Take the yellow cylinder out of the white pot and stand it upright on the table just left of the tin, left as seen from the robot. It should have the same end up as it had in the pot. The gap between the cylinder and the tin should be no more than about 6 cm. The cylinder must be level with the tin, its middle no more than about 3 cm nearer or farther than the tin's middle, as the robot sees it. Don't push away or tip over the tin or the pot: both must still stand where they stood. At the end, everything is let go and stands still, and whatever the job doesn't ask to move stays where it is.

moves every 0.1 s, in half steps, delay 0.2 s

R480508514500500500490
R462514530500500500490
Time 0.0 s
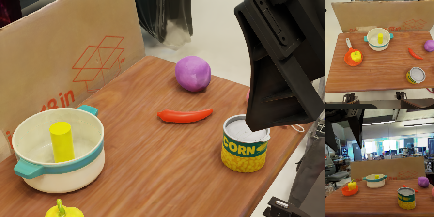C535 R525569346440567544558498582074

R440524546
R425536556
R423542556497500499500
R444532544
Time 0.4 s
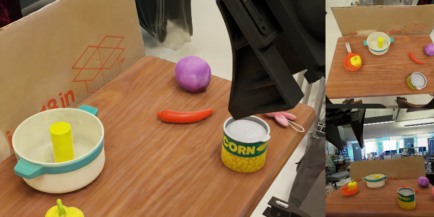C535 R520570350439566544558498582065

R444528544
R439528548
R426536557
R441540547498502501500
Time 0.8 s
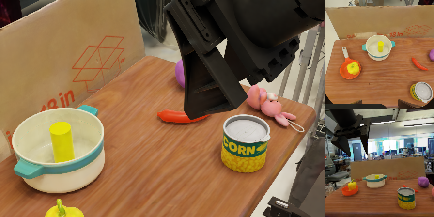C535 R509574357439566545558498582065

R445548546
R445546547
R433548558
R444546548
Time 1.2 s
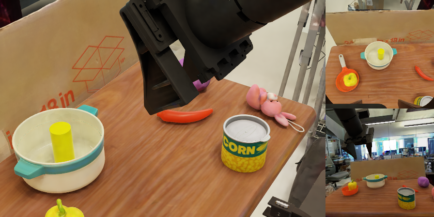C535 R501578363439565545558498582065

R449554546
R448560548495502498500
R440564555
R451562545
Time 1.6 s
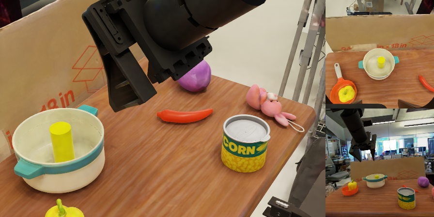C535 R491582370438565545558498581065

R455568540
R457568539495500498500
R455564540
R462566535
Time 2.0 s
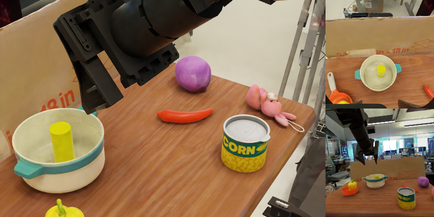C535 R483588377438564546559499581065

R473562527494500496500
R478556522495500498500
R483552520495500498500
R484550517494500496500
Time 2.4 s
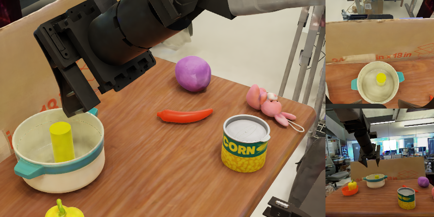C535 R477592381438563546559499581065

R486552516494500496500
R489554514493500495500
R493556513493500495500
R493556513493500495500
